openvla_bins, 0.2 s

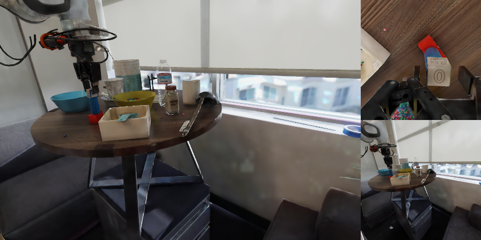R -313 -106 671, 6 93 36, -77 -18 61, 56. Camera 240, -5 -93 -36

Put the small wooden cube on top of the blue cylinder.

123 107 113 128 128 128 162
